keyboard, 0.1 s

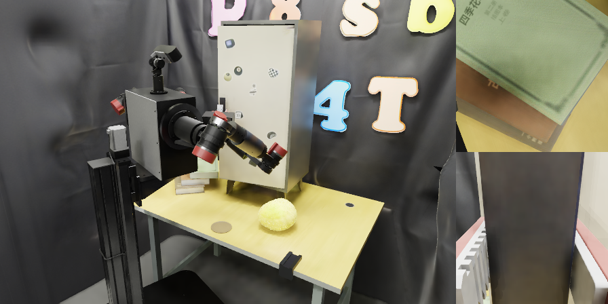R -26 387 1640, 15 -6 99, 99 1 -15, 29. L -184 599 1872, 26 95 20, 61 0 -80, 70. Camera 902, 0 34 94, 100 0 0

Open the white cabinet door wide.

R> a2 s6 q1 x11
